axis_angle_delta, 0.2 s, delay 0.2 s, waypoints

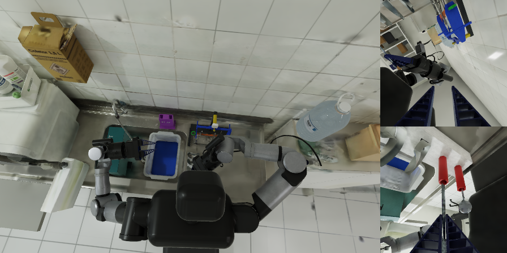R 175 0 306, -30 48 -82, -85 -53 0, 8. L 311 192 380, 16 -99 0, 89 14 44, 29. Camera 53 12 1326, 37 0 -93, 2 -100 1

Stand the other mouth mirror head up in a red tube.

right position: -0.1 0.0 -0.8; rotation: -0.44 0.53 0.73 0.2; gripper: 0.0
left position: 0.0 0.0 -0.1; rotation: -0.96 0.19 -0.20 0.4; gripper: 3.0
